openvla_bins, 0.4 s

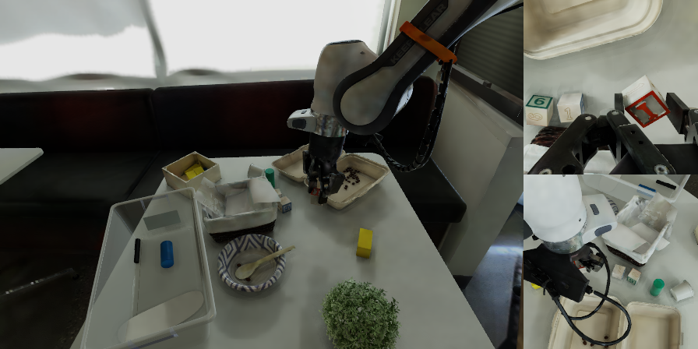R 137 49 697, -4 86 52, 39 49 -78, 41. Camera 544, -7 -82 -57

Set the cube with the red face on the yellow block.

154 144 110 127 122 125 3
